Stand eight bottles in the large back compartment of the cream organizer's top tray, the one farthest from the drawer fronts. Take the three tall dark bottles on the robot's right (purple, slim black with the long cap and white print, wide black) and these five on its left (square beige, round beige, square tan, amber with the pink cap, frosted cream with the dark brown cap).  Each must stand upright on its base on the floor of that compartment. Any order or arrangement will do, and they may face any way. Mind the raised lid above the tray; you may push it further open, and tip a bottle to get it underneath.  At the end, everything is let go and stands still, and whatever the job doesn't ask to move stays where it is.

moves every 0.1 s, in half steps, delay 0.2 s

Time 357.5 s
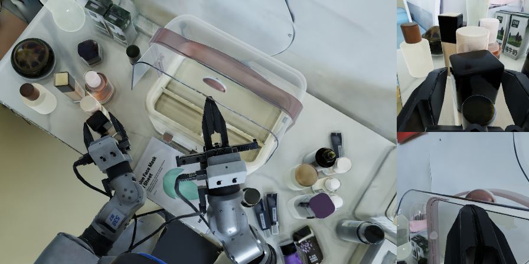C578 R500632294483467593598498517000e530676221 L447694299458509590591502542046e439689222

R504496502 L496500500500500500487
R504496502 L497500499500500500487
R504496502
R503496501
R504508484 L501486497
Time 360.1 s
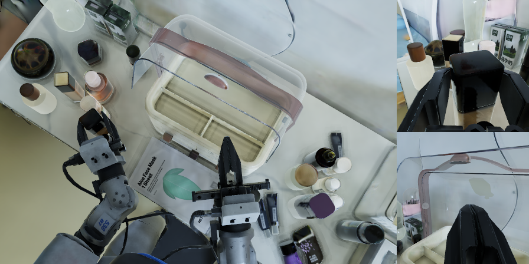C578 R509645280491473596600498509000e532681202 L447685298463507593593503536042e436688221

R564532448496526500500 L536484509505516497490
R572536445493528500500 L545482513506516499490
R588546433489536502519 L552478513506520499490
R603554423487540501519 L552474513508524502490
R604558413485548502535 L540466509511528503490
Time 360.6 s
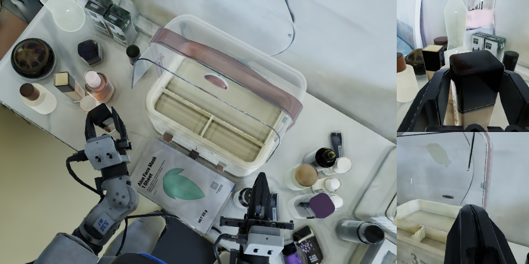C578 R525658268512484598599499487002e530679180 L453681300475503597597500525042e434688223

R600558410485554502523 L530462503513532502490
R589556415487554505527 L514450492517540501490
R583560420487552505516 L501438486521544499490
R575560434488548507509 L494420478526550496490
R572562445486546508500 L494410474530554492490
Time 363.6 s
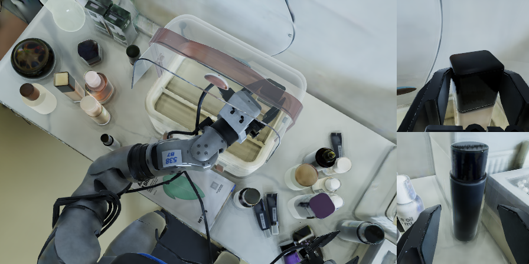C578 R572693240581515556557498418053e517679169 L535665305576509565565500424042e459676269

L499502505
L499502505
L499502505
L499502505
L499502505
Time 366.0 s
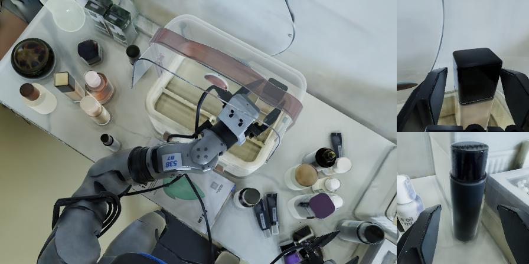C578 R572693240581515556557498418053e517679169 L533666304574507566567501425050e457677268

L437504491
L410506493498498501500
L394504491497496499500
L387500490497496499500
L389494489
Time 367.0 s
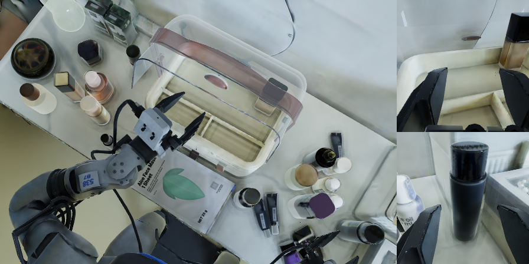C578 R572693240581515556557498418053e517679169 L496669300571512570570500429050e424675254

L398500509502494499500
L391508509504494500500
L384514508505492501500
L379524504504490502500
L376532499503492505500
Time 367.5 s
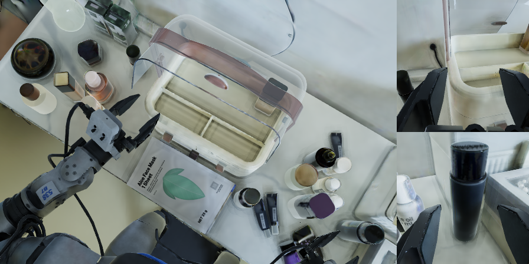C578 R572693240581515556557498418053e517679169 L474672300568513572573497432050e411668237

L379540495503492505506
L378546491501492506506
L394552491500492507500
L407558492498492508500
L429564494495494508500
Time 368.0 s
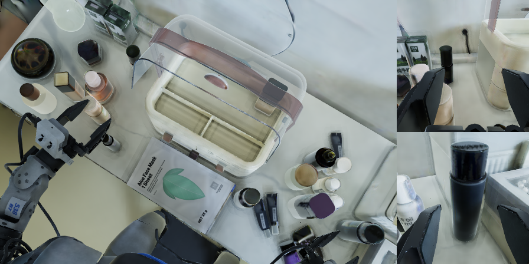C578 R572693240581515556557498418053e517679169 L450679299564511576577499436055e410666222

L440566494494494506500
L463550492494496506500
L476532491494498506500
L488516491494500506500
L489512493493498504500
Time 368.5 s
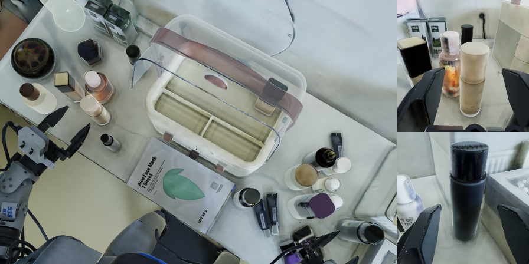C578 R572693240581515556557498418053e517679169 L439689299561511578579500438056e413670220

L489510493493498504500
L490510492495498503500e502500492
L492508495e503502493
L495504499
hold
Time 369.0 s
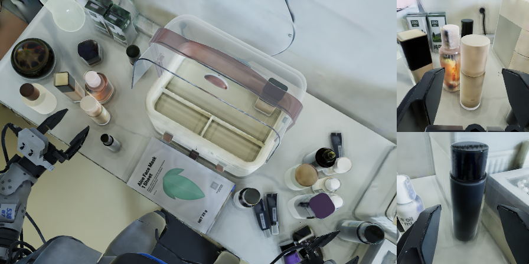C578 R572693240581515556557498418053e517679169 L438690298561514578579499439056e413669220

L496502498
hold
hold
hold
hold
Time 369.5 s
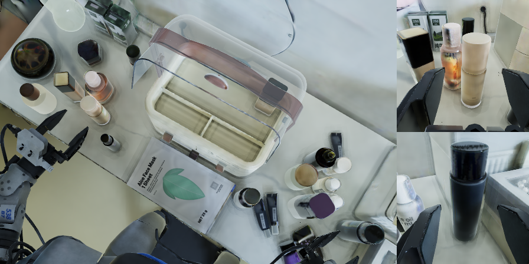C578 R572693240581515556557498418053e517679169 L437690298560514578579500439056e413670220

L515504514
L530506527
L538512536
L539516538
L530516531
L522516524
L513512513
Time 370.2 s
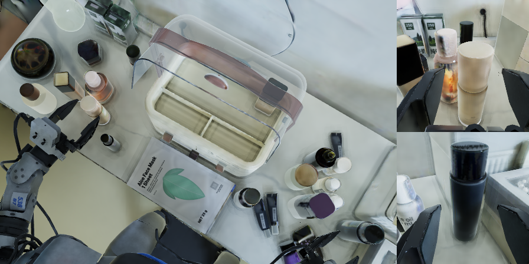C578 R572693240581515556557498418053e517679169 L443691304561513578579500439056e414673225

L511508510
L508504505498502501484
L508502502498502501484
L505500501500502500491
L504500500
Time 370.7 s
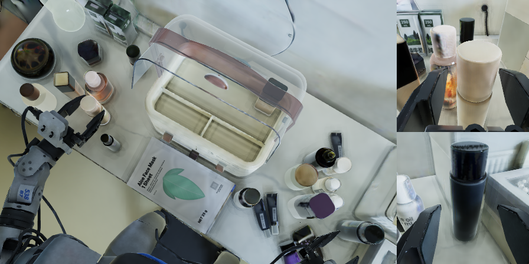C578 R572693240581515556557498418053e517679169 L445693307561515578579500439045e415675228

L504498500
L505498501
L505498501500502500481
L504498500500500500481
L502500499500500500489
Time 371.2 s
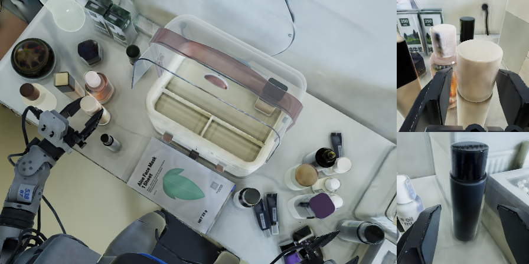C578 R572693240581515556557498418053e517679169 L445693307561515578579500439037e415674228

L502500499500500500490
L500500500500500500490
L500500500500500500490
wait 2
L500484500
L500470500
L501452502
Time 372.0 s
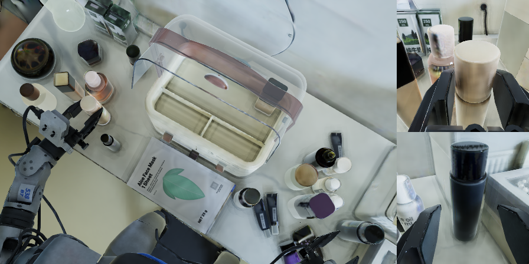C578 R572693240581515556557498418053e517679169 L446693307561515578579500438032e415674228

L499436505
L500452504
L498472504
L498488504
L497492502
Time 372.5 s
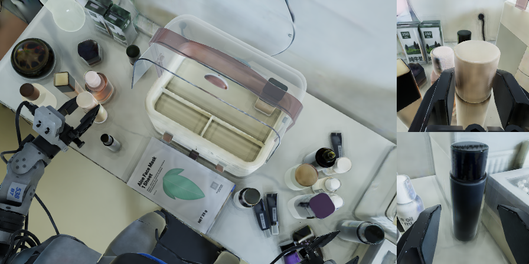C578 R572693240581515556557498418053e517679169 L446686307561517577578500438032e412670227

L497492502
L497492502
L499494503
hold
hold
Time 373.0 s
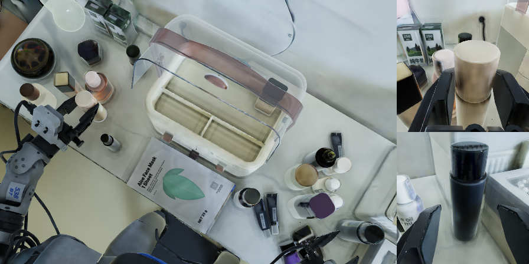C578 R572693240581515556557498418053e517679169 L446685307561516578579500438032e412670227

hold
L515474486505506497490
L530450473508512493490
L548424455511518491490
L556412450512520488490
L556408450513520487490
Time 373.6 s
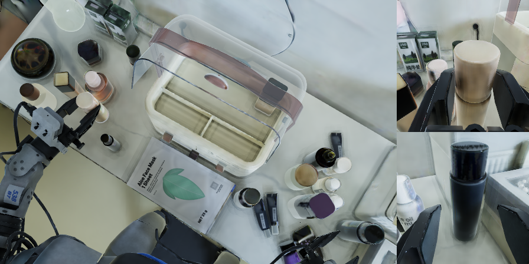C578 R572693240581515556557498418053e517679169 L449680304564512576576500435032e411668226

L553412452512520486490
L555412451512520486490
L559408446512522486490
L565416457511520484490
L567428467510518482490
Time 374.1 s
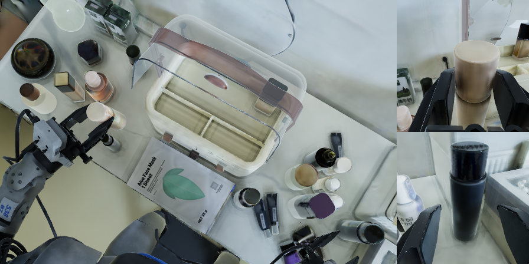C578 R572693240581515556557498418053e517679169 L461661294576499565565501424032e409663223

L577450492509514483490
L583468507509510483490
L580492525503498489490
L570512535497484495490
L555526542494476501490
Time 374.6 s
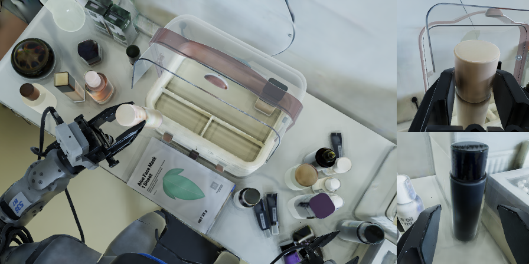C578 R572693240581515556557498418053e517679169 L478645290582482554555501417032e409664235

L543532542491472505490
L533538548491466508490
L530540550490462511490
L526540552488462512490
L525540550488462514490
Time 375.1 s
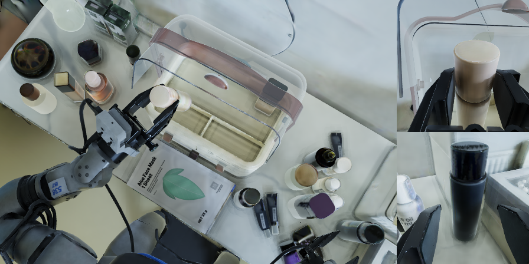C578 R572693240581515556557498418053e517679169 L489647299571482568569499428032e417670252

L521538548489462513490
L521536543489464513490
L518536543488464512490
L518532543488462512490
L517530544488462512490
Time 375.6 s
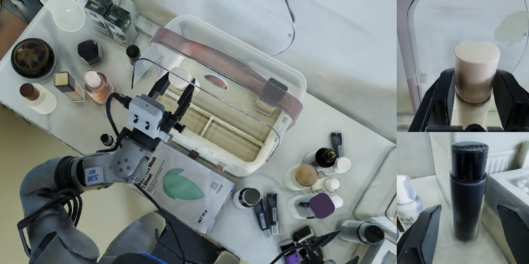C578 R572693240581515556557498418053e517679169 L494653308551492586586498449032e431674263

L514528543488464512490
L510526548488464512490
L506524550487464510490
L502520550486466508490
L501518548488468507490
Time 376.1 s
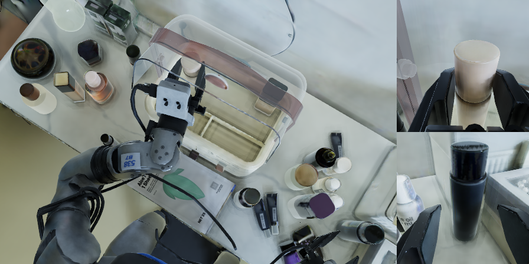C578 R572693240581515556557498418053e517679169 L498659317527506596596498473032e447676268

L500512539491474505490e554498501
L501506532493478504490e549500496
L499506517499488503490
L498506508504494502490
L504502500505500501490
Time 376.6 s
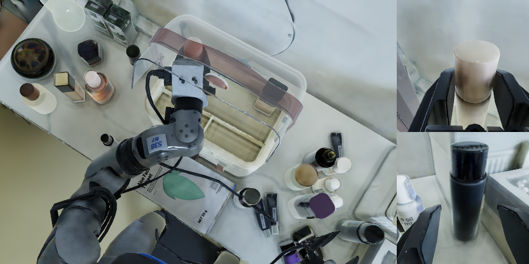C578 R572693240581515556557498418053e517679169 L497665326506518598600500494032e457677268

L508502498
L510502497503502505490
L510502497503502505490
L510502497503502505490
L508502498
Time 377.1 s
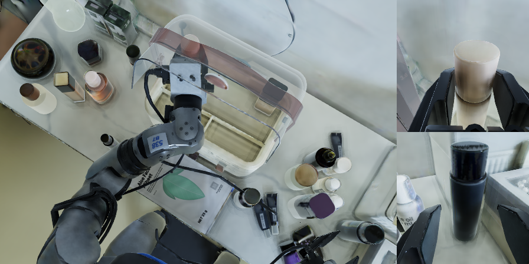C578 R572693240581515556557498418053e517679169 L496666327504516599600498496032e457677268

L506502499
L505502497
L503500498
L503500498
R519502512 L503502498498502501514
R539504523 L503500498498500501511
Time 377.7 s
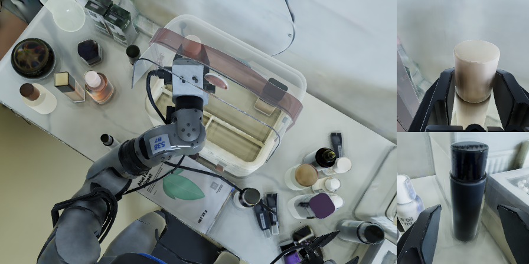C578 R572693240581515556557498418053e518679170 L497666326504515599600500496032e458677268

R549508527 L503498498500500500507
R546514522 L501492502
R538514517 L501490502
R533512516 L499490503
R524506509 L497492488e511512487
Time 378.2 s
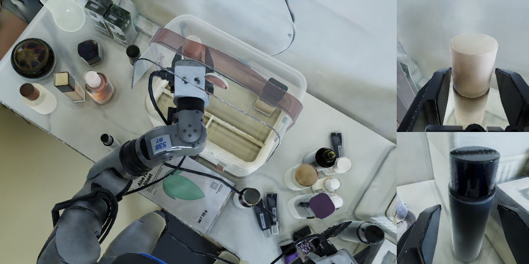C578 R579694245581515556557498418053e522681175 L498667326505517598600501495043e458677267

R517502506 L496494474e513518478
R511496503502500499494 L491494466
R507494503502500499494 L488494465503500501500
R505494501502500499477 L484504461503504501500
R504494502501500497480 L479512457504510500500
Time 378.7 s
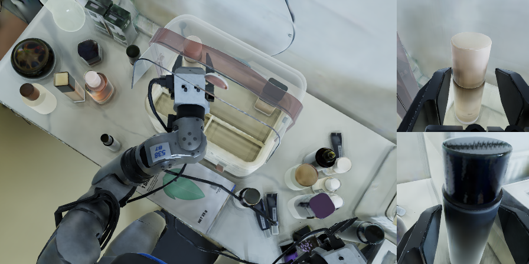C578 R582696247581516556557498418050e524682178 L498666322506516599600500494043e459680264

R505492501501500497488 L473516451504514500500e465536453
R504494502501500497488 L468514447503514498500e464536447
R503480501502500499488 L455504459503506498500
R501466502 L447498473
R501448502 L442500485
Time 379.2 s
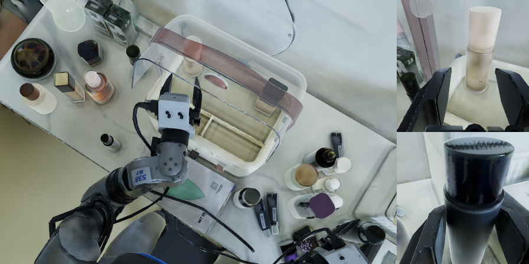C578 R582696247581516556557497418041e525681178 L492669312512515598599500488043e452686257

R500442500 L438504490499500498500
R500458500 L457502495
R498478501 L482500497
R500492500
R500494500 L499506498
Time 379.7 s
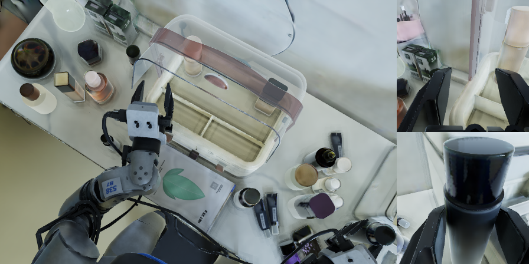C578 R583687247581516556557498418041e527680177 L480669310511513599599500489043e443687252

R500494500 L499506498
R500494500 L499506498
R500496500 L499504498
hold
hold
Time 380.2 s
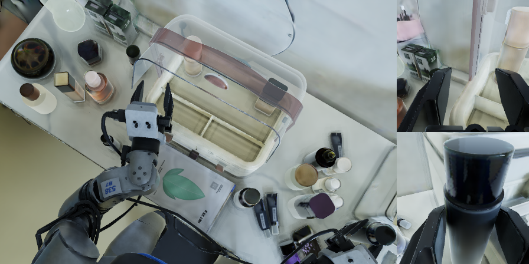C578 R582687247581515556557498418041e527680176 L480669310511513599599500489043e442687251

hold
R496486500500496500490 L472502500498496501500
R490474499500490500490 L444504503498494501500
R483458499500484500490 L414508504498492501500
R479454501498482501490 L399508506501490497500
R475440505498476501490 L387516506502486496500
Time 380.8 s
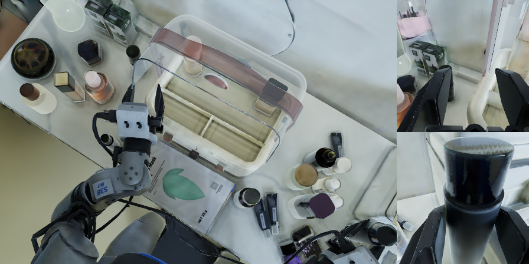C578 R582683247580515559560497420041e529678175 L473671309509516598600501491043e438687248

R475432508499472503490 L381524508502484496500
R473422509501468502490 L377532508503484498509
R472418512501468502490 L370538508506482499509
R469410511501464502490 L384540504507482500507
R467406510501462502490 L398540500508484502500
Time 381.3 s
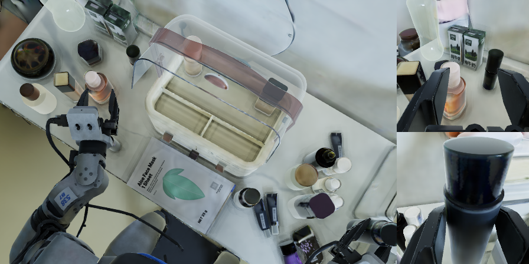C578 R576669249566515573574497433041e535671171 L449680309500520598600501500048e423682233

R459410513503462501490 L427542495507486503500
R453420514504462502490 L444550489507488503500
R433444524502456503490 L470532492505492504500
R416462531500452504490 L485516495503498505500
R391482539499444505490 L495502499
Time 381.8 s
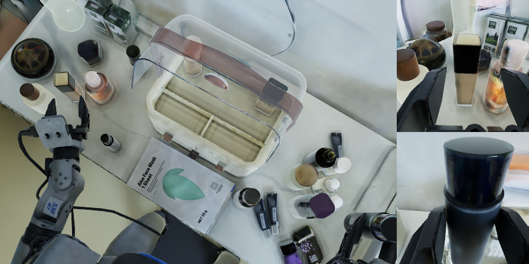C578 R565650252542514590591496459041e543660169 L432690308490516598599499511052e422681222

R372490543499436505490 L496500498
R361498541497432507490 L495502496
R359498537497432507490 L496500498
R371494530495438508490
R384492527495444508490
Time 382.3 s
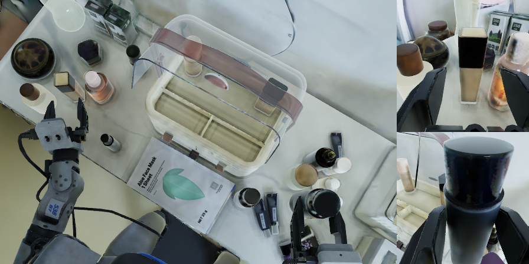C578 R536645260496514599600495505041e549655174 L431691308489515598599500511052e423681221

R411494530496460509490
R430498535497474511490
R449510547495492512490
R455518557495504512490
R459534571496516509490
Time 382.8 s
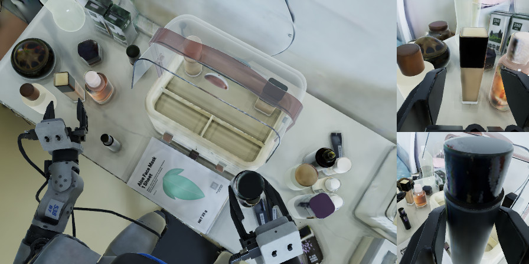C578 R511642265461513591591494540041e555650189 L431691308489515598599501511052e423681220

R463542583497524507490
R476546596497530502490
R489546602497534499490
R507542605498534497490
R516536605498532497490
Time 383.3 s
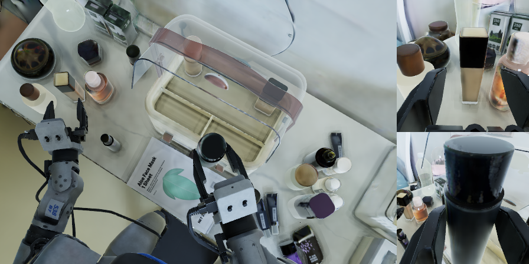C578 R500647280468510594595499532041e551657213 L431691308489515598599501511052e423681220

R526528603501530497490
R526526599502528499490
R526522582501524497490
R520518572501518497490
R517514560502516499490
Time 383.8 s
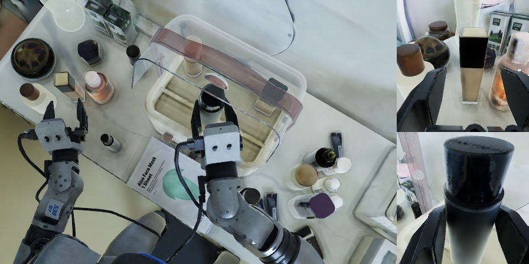C578 R502655301488513598599498513041e542661226 L431691308489515598599501511052e423681220

R514514555502514499490
R510514552502512499490
R507514551499512498490
R508514549499512498490
R506514545499512498490
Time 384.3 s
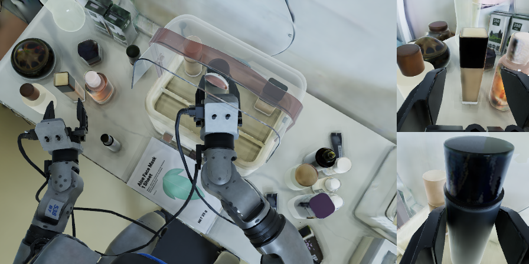C578 R505661313498514599600497502041e535661231 L431691308489515598599501511052e423681220

R506512538500510500490
R506510534500510500490
R500512519
R498516508
R493506504
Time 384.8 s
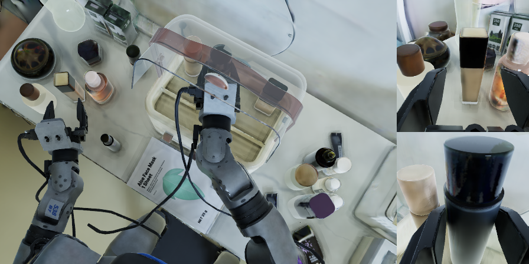C578 R507666321506517598600498494041e529661235 L431691308489515598599501511052e423681220

R493500504
R493494504
R492494502
R492494502
R493494504
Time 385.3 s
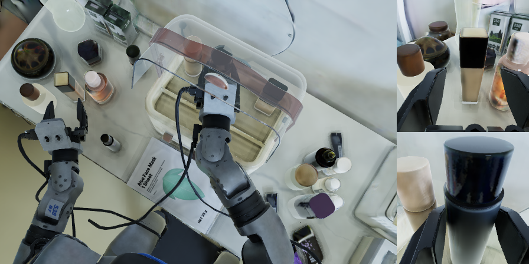C578 R507668321507516598600498493041e528662235 L431691308489515598599501511052e423681220

R497494502
R498496501
R498496501
R498496501
hold
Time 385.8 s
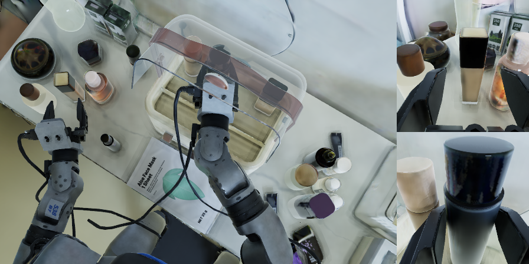C578 R506668322507516598600497494041e528662235 L431691308489515598599501511052e423681220

hold
hold
R500502500500500500514 L498504520
R500504500500498500509 L496506540
R500504500500500500506 L492512553
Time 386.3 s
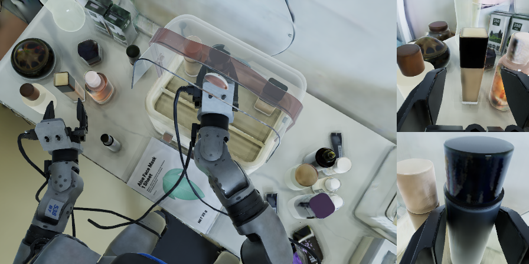C578 R506668322507516599600497494042e528662235 L431691308489515598599501511052e423681221

R500508500 L488518551
R503510498 L490518541
R503510498 L492516530
R501508483 L495512519
R498508469 L497508514
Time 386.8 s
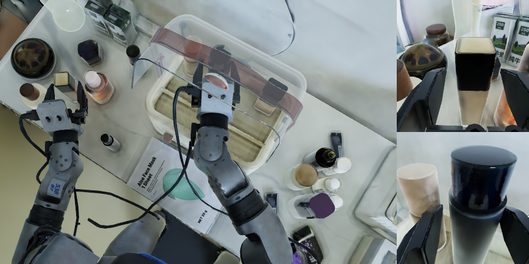C578 R506667322506514599600498494050e528662235 L430693318489515598599502511052e424683230

R499504459 L498502508499502498484
R502502457 L499498505499502498484
R506500455 L499498503501500497472
R509498453 L501500502501500497480
R518496440500500500500 L501500502501500497488
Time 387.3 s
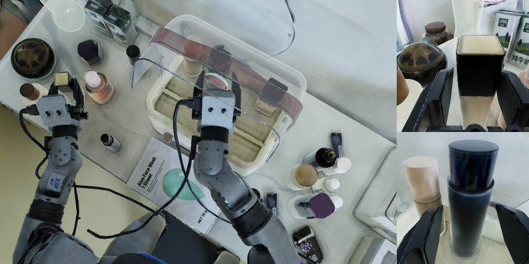C578 R506667315507514599600497494050e532664232 L429694320490516598599502510035e424683232

R525494432501502502500 L501500502501500497488
R525490429 L501486502499500498488
R521488434502502503500 L501472502
R512494458 L503452501
R505498481 L501436502
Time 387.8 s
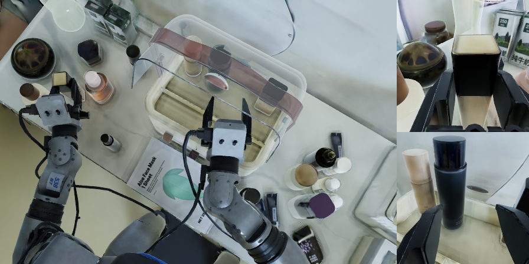C578 R511665302508513599600497493050e539667224 L429694320490517598600502510031e424683232

R502504496 L501452502
R505506497 L500474500
R505506497 L500490500e506506499
R505508497 L498492501e506506499
R506506499 L499492503
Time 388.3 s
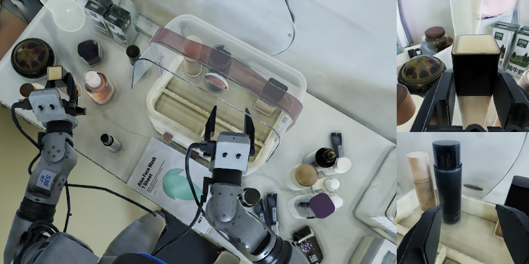C578 R511664299507512599600498493050e541668221 L430686320490518598600501510031e421681233

R504504500 L499490503
L500492500
L500492500
L500496500
hold
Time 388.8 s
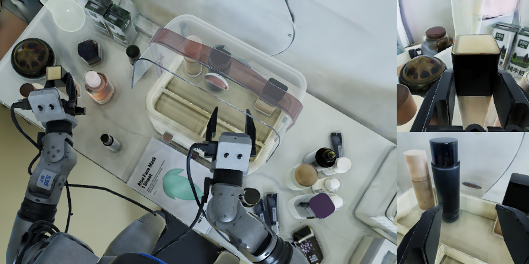C578 R512664299508513599600498492050e541668220 L429686320490517598599501510031e422681233

hold
hold
R510498478 L507482480500514500490
R520496455502502499500 L512464458501528502490
R528490434 L526446442502540499490
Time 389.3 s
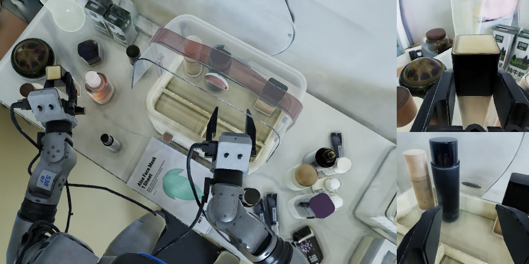C578 R512665298508513599600498492050e541668219 L429685320491516598600502509031e421681232

R529486427507500500500 L538436443505544497490
R543488416508502502500 L562426447509550495490
R551488409509504504500 L574422449510554494490
R558492402513508502500 L596412446514564492490
R558496398514512501500 L604408440515568491490
